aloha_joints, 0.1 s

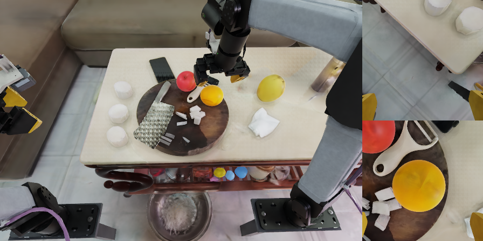R joints 28 108 97 -68 3 18, 354 -129 150, 19 5 -98, 18 -98 -2, 92. L joints 34 74 65 -75 28 78, 225 371 173, 34 -34 -88, -71 -70 0, 85. Camera -77 -4 549, 58 -2 -82, -3 -100 1
[0.599, 1.291, 1.131, -1.312, 0.487, 1.364, 0.92, 0.494, 1.877, 1.696, -1.195, 0.045, 0.312, 0.99]

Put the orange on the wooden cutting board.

[0.599, 1.291, 1.131, -1.312, 0.487, 1.364, 0.92, 0.493, 1.804, 1.745, -1.367, 0.046, 0.311, 1.00]
